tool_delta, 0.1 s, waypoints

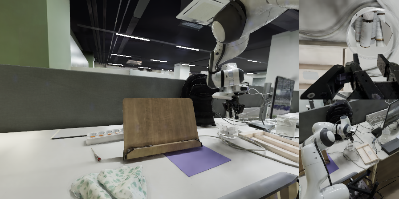R 569 162 777, 24 97 6, -26 1 97, 37. Camera 305, 0 10 100, 100 -5 0

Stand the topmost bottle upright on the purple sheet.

R499510506499500500499
